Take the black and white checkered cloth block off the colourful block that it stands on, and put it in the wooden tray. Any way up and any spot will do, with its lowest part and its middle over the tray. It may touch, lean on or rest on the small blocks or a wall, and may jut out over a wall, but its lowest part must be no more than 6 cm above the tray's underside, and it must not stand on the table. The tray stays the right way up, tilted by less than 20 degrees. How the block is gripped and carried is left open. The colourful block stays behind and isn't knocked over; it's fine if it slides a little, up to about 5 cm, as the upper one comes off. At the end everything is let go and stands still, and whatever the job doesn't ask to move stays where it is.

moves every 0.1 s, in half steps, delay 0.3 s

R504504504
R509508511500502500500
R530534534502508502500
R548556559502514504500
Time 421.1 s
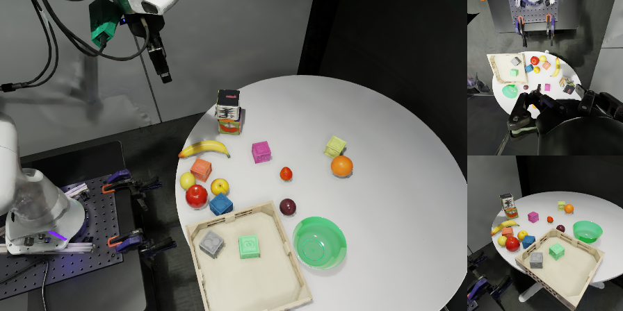C557 R461634396513599496471507595088e351563334

R571590585504520506500
R587614602503524508500
R601630611503528510500
R611636614503528512500
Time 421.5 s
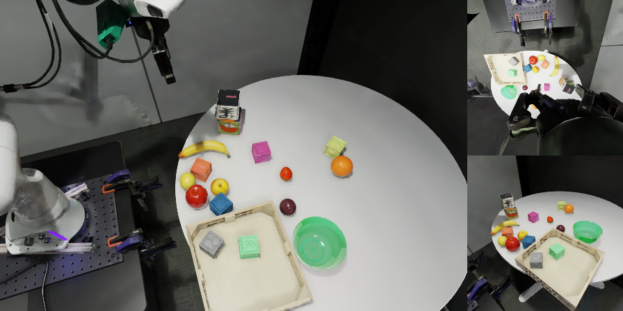C557 R464638400512599497474506596088e356562336

R615638614501528510500
R617638616503528510500
R613636614503528510500
R607636611503528510500
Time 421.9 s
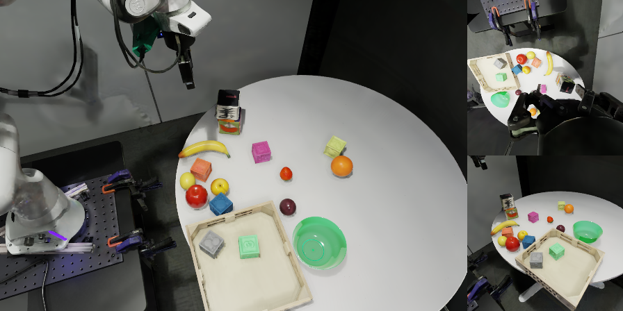C557 R474657415508600498486503599088e376561345

R596624598503526508500
R584614590504524506500
R566590570502518504500
R551568551500512502500
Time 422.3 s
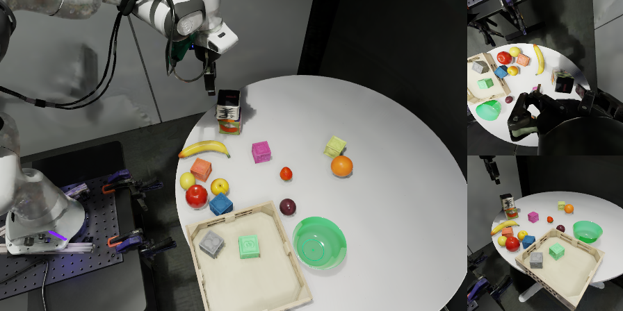C557 R487678429502600499499501600088e401567355

R538538531498508500500
R529516518
R523502510
R518494505
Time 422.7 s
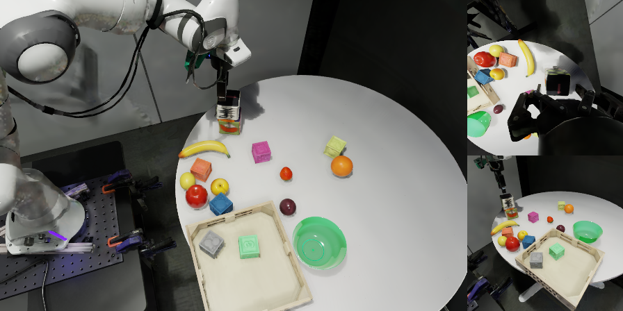C557 R494693438498600500507500600088e416577362

R516494503
R514496501
R514496501
R510498501
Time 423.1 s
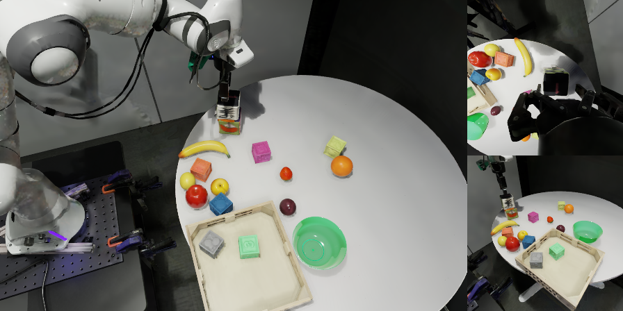C557 R496695440498600501508499600088e419579363

R506500500
hold
hold
hold
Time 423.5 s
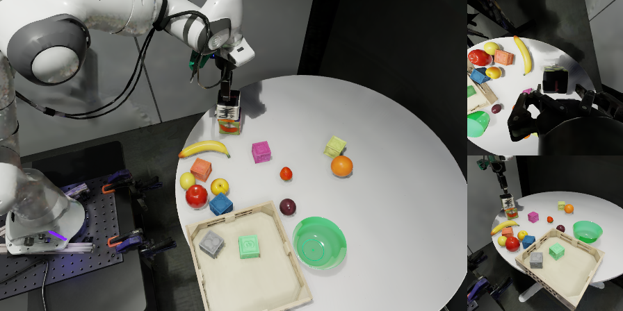C557 R497694440500600500509500600088e419579364

hold
hold
hold
hold
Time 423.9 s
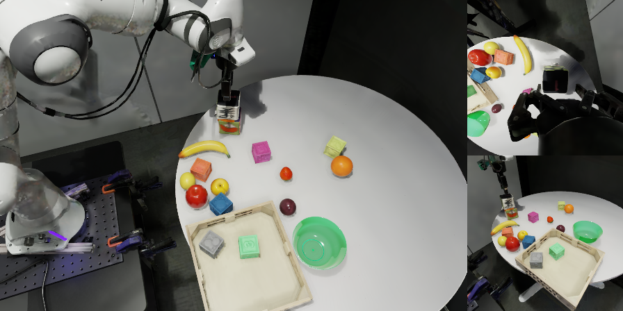C557 R498694440500600500509500600088e419579364

R500504498
R500510496
R500532494
R500556494
R500574496
R502586500
R502574504504500496500
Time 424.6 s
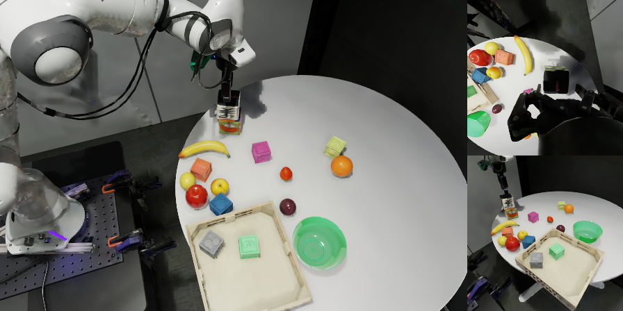C557 R497697439499600498509502600088e420581365

R502558504504500496500
R500532504504500496500
R500514502504502494500
R502504502504502494460
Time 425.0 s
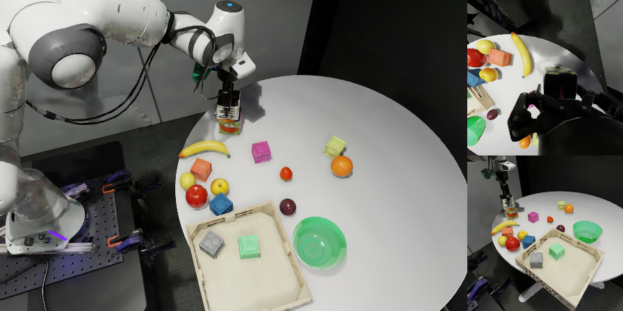C557 R498708439498600498509502600088e424584366

R500502502504500494460
R498502500504500496460
R498502500504500496460
R498494500504500496460
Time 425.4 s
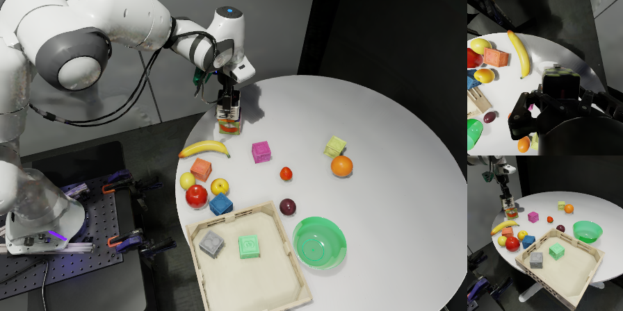C557 R498710439498600498509502600080e425585367

R498488500504500496460
R496464498502500498460
R496442496
R494432496
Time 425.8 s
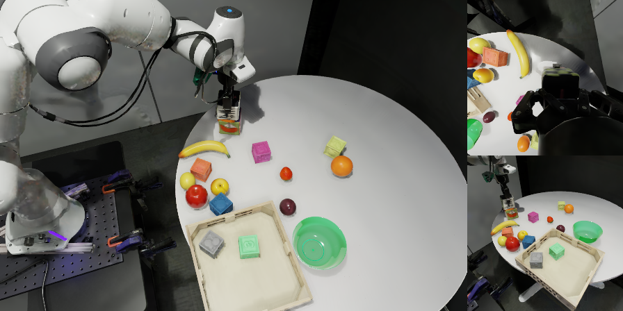C557 R498710439499600499509501600068e424585367

R490432493
R486450495
R484468497
R482482499
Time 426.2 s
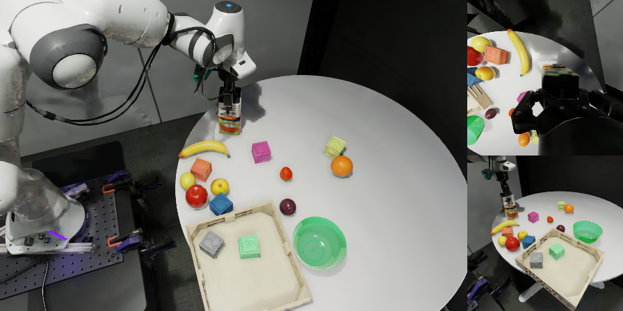C557 R499705439501600499509501600068e423584366

R482488499
R482490499
R482490499
R484490499
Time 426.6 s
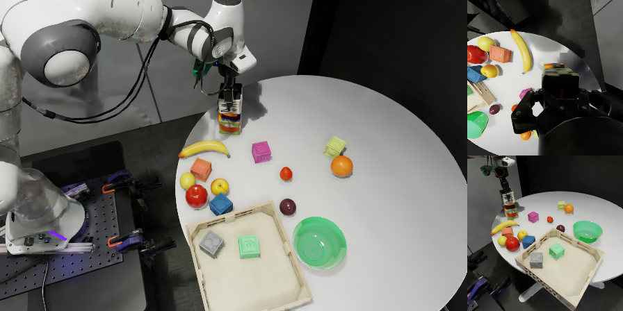C557 R500701439502600499509501600068e421582366

R488490497
R492492495
R496496494
R498500494
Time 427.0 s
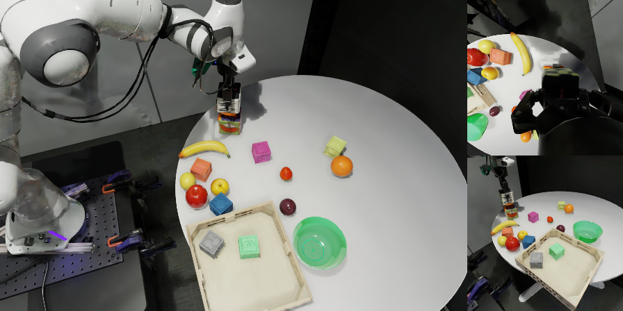C557 R498700440500600499510501599068e421582365

R500502496
hold
hold
hold
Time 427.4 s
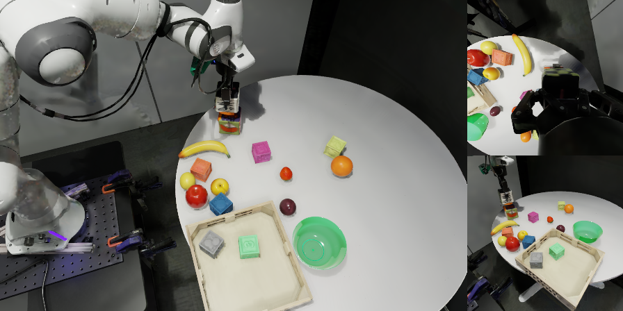C557 R497699439499600499509501600068e420581365

R502502502
R502502502
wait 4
R504502498
R503502492
R504502464
R504500438
R507498392
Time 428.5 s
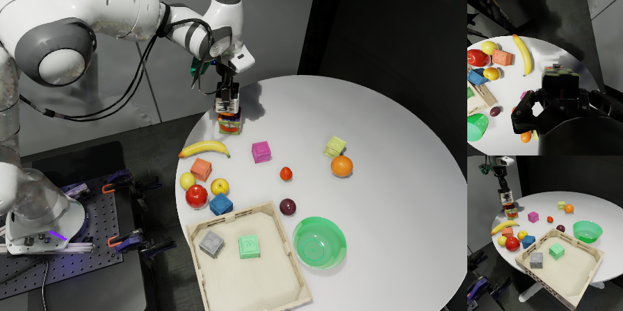C557 R497700438499600499509501600068e420580364

R505496358
R503492328502498496490
R500492312
R497490303
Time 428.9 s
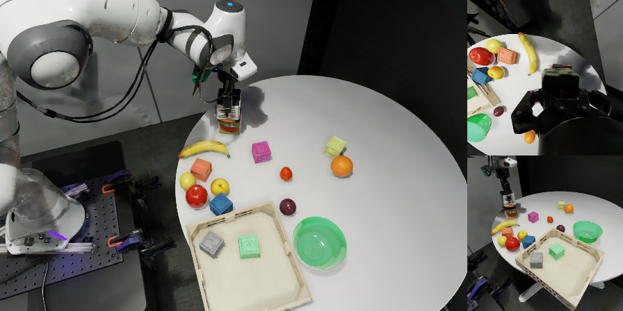C557 R499701430498600499509501600068e419579361

R495490303
R495488307
R496490311500496496490
R498490313
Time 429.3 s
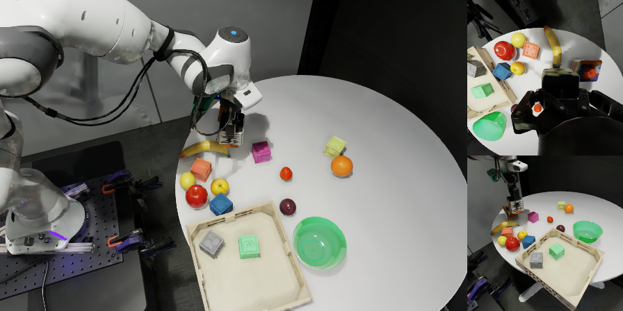C557 R501701398499600500509500600068e414572350

R500490316
R502490316
R504490318
R506492318
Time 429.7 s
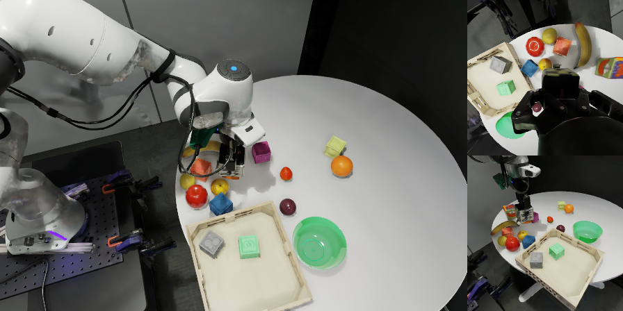C557 R502701373499600500508500600068e409568344

R508492318500496498490
R510492320
R512494320
R514494325
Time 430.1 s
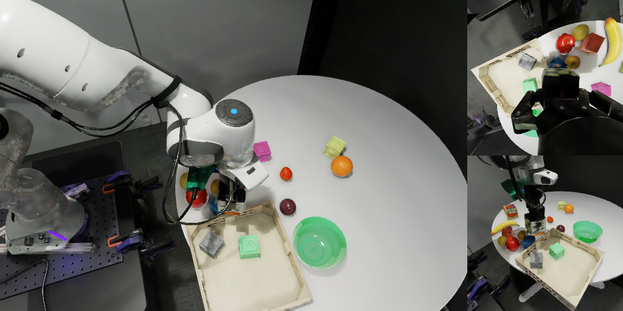C557 R502701344499600500508500600068e406567337

R519494329
R524496349500496498490
R527500369
R526520404
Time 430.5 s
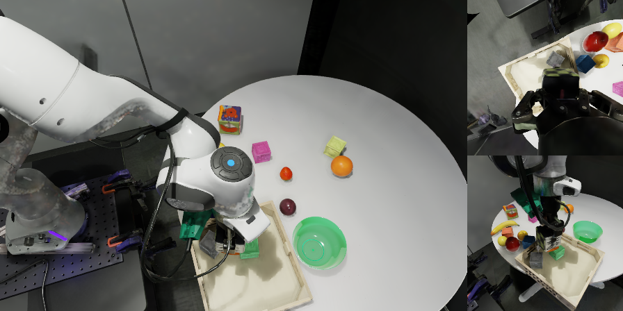C557 R501700312500600500507500600068e406567331

R527538430
R525578458
R526610474
R527628484
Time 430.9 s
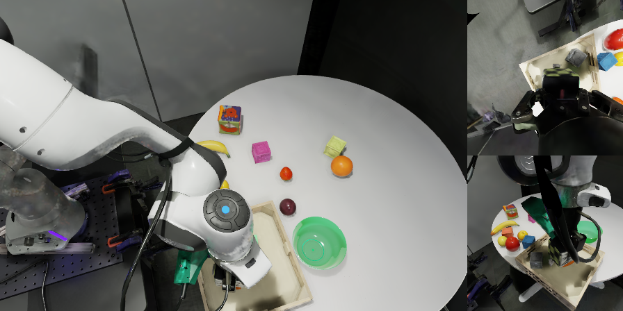C557 R502700296501600500506500600068e407568327

R527636488
R527616488
R527594488
R529562488
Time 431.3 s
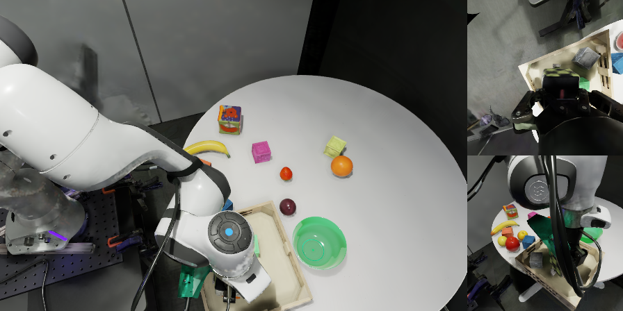C557 R501713294500600501506499600068e415573323

R529536488
R527518490
R525508490
R523506491498498498521
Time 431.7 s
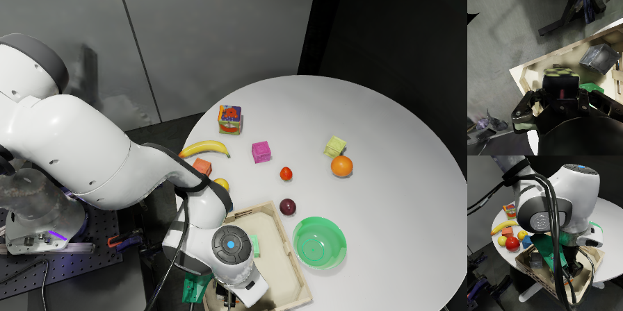C557 R502727293499600501506499600068e423579321

R523506491498498498521
R521506491498498498521
R518506493500498498513
R512500495500500500505
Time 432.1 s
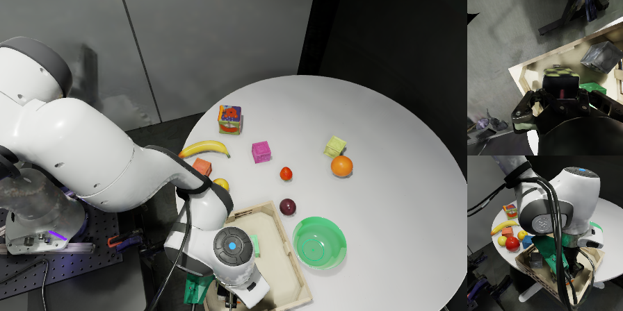C557 R502727293499600501505499600072e424580320

R506494496
R502462498
R498430500
R492396501
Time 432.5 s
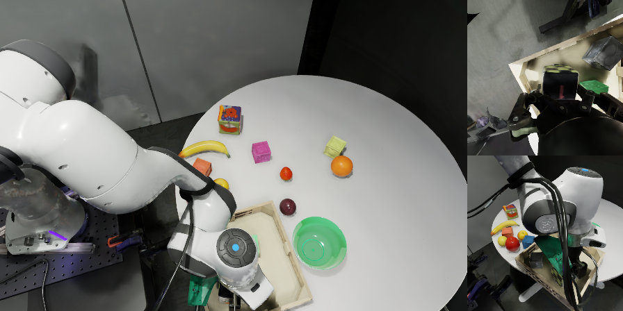C557 R505727292501600500505499600089e425581320

R486368503
R480378505
R476400506
R472438506
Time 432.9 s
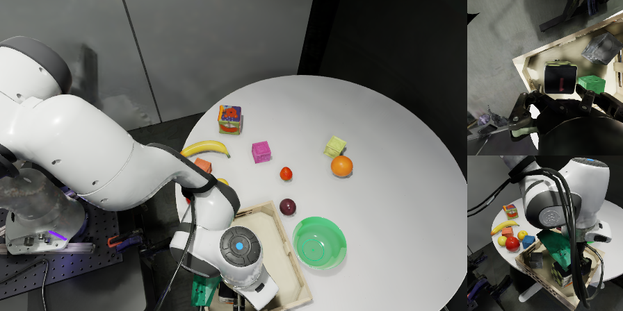C557 R507721291502600500505500600089e423579321

R469468508
R469486508
R469492508
R471492508
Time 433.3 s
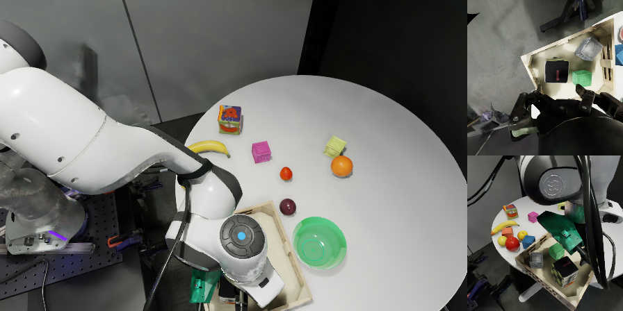C557 R508708291502600501505499600089e416574323

R472490506
R476488506
R482488505
R490490503
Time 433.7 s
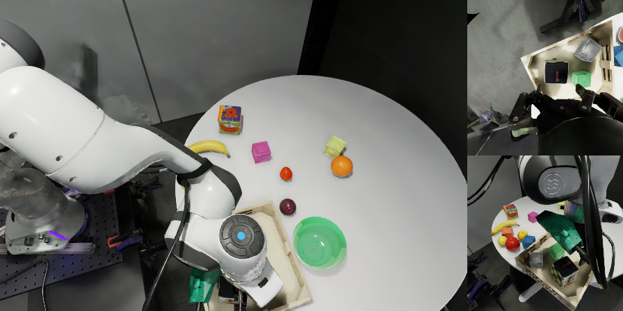C557 R507708291501600501505499600089e416573323

R494494502
hold
hold
R502504496
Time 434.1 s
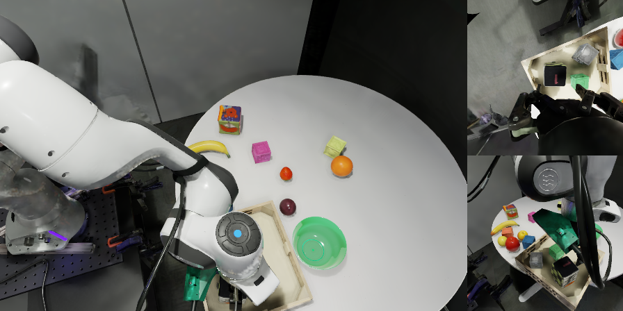C557 R505706292500600501505499600089e414572324

R504504496
R504504498
R506504498
R506504498
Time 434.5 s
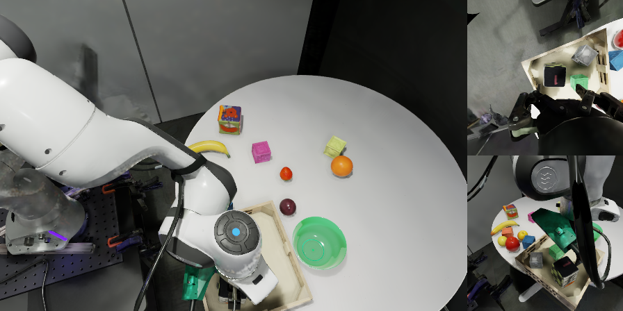C557 R504706292500600501505499600089e413572324

R506504498
R506504498
R506504498
R506504498
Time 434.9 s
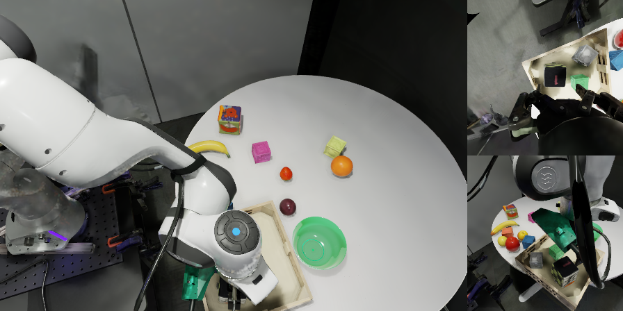C557 R504706292500600501505499600089e413572324

R506504498
R506502498
R506502498
R506500498
R504500500
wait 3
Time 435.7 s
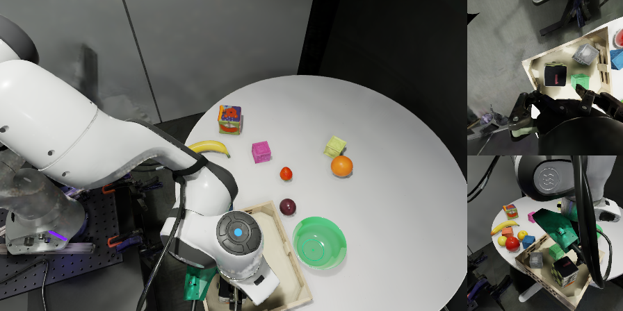C557 R505706292500600500505500600088e414572324

done
